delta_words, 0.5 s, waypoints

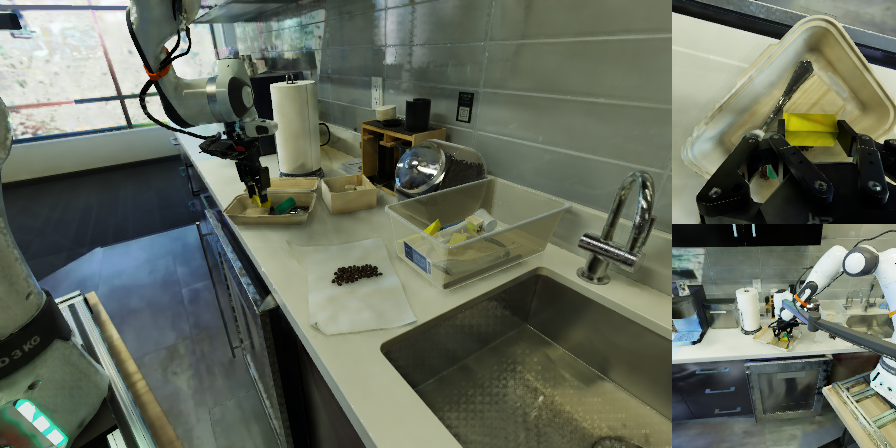R -234 359 873, 6 100 -2, -66 5 75, 59. Camera 418, -2 46 89, 100 5 0

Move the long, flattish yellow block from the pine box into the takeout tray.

R right 2 down 22 away 2 tipaway 1 tipright 1 open 16
